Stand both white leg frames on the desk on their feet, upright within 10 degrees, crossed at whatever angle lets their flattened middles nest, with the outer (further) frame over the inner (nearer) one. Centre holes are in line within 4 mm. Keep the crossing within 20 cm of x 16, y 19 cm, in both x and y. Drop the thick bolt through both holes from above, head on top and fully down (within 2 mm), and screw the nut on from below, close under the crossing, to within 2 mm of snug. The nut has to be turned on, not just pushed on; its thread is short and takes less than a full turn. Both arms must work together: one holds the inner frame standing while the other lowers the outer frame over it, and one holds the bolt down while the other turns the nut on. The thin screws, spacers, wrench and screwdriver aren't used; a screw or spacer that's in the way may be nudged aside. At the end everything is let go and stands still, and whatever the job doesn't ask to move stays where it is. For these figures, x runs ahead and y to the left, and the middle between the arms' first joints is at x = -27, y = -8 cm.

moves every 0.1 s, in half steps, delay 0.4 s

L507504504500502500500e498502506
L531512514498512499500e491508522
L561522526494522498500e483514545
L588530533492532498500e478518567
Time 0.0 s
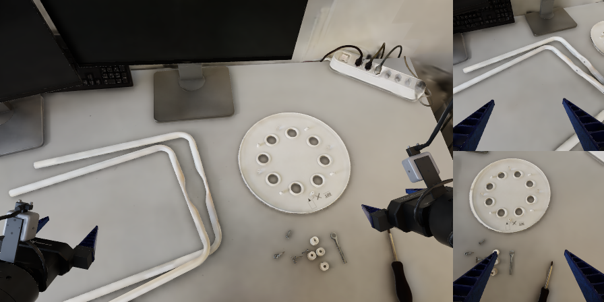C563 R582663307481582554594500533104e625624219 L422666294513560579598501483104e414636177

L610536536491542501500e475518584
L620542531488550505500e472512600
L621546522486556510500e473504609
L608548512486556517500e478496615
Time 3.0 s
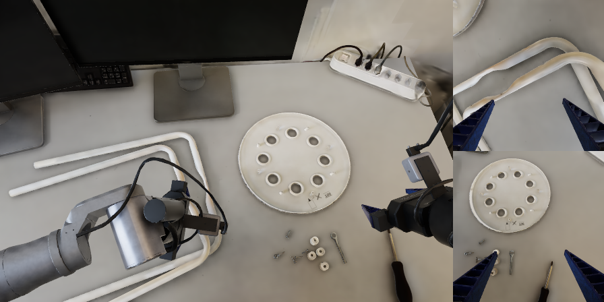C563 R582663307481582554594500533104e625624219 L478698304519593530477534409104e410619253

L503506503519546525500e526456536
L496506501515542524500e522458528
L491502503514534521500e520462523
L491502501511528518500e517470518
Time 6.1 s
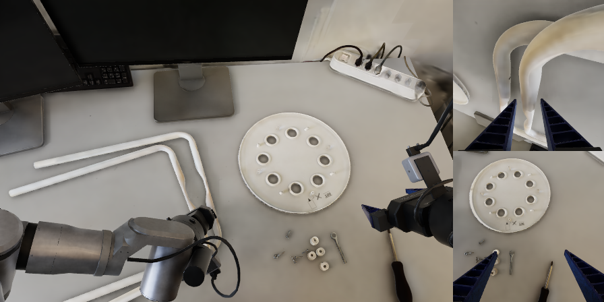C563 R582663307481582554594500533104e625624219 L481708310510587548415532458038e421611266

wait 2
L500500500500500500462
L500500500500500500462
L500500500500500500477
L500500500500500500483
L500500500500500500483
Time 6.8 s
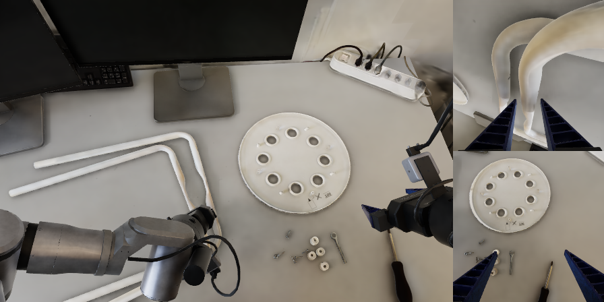C563 R582663307481582554594500533104e625624219 L481708310509587548415532458023e421611266

L500500500500500500483
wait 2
L500486500501500496490
L501470498504502493490
L498444499506502487490
L499424502507502483490
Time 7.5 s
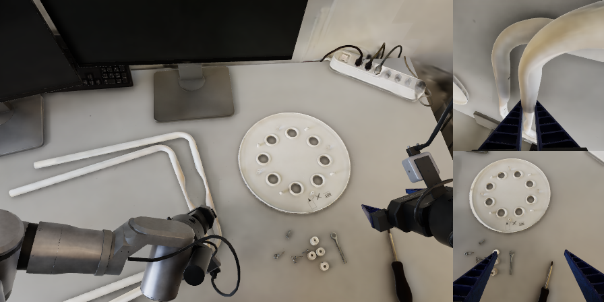C563 R582663307481582554594500533104e625624219 L481708310509587548415532458018e420611265

L499400508509502478490
L499386508513502473490
L494380506514502471490
L491382501513504473490
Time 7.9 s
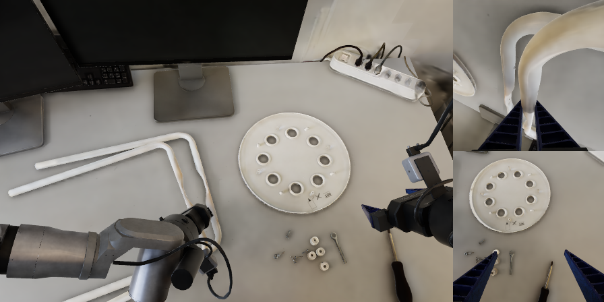C563 R582663307481582554594500533104e625624219 L480698310517585551418540459018e413605262

L485382499513502473490
L480384496514502471490
L473386491514502471490
L469390486514502471490
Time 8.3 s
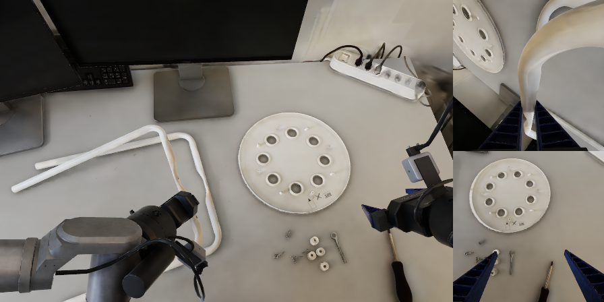C563 R582663307481582554594500533104e625624219 L478675311533575557427559465018e401593250

L464392480514502471490
L462396475512502470490
L457400471512502470490
L455402464513498473490
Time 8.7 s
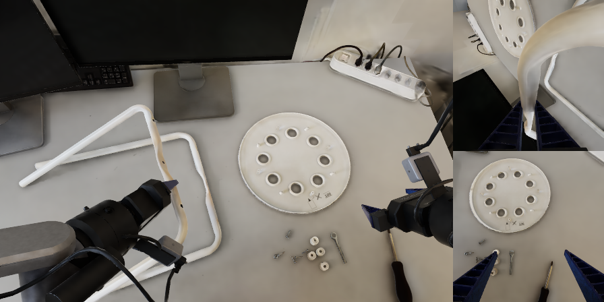C563 R582663307481582554594500533104e625624219 L473651310549560563442577472018e391579232

L464426469510504476490e500498397
L454410460513504466490e512478392
L447394456517506455490e521466397
L462384456523510442490e529450438
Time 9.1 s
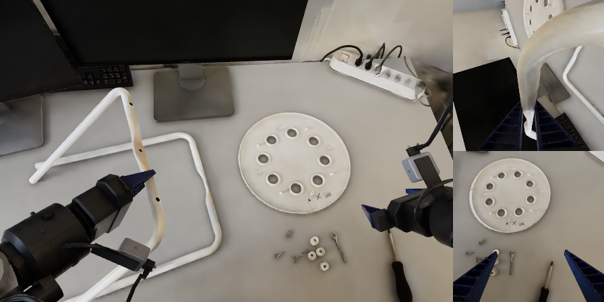C563 R582663307481582554594500533104e625624219 L467634307558546567456587478018e389571212

L462364456529512430490e533434458
L457362478534502435490e532432473
L449338494541496433490e528434486
L446362512538488449490e522446497
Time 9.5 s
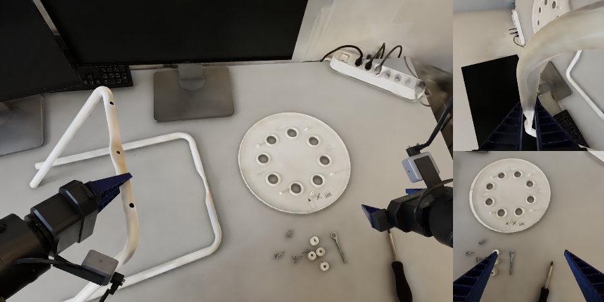C563 R582663307481582554594500533104e625624219 L461628299564543564462590478018e390570198

L444382511531490455490e514466502
L477420495516504463490
L504432489509512465490
L515442492507514465490
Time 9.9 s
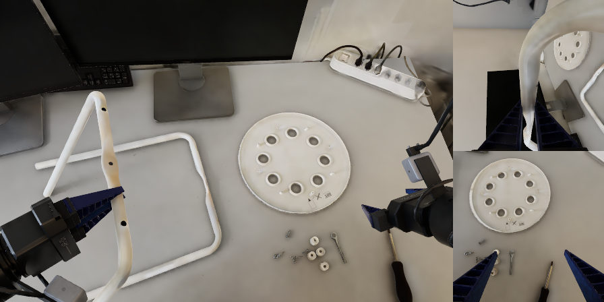C563 R582663307481582554594500533104e625624219 L458610294576512563492599491018e392566195

L518450495509514467490
L516472497507512473490
L511488499504508480490
L506498502502504488490
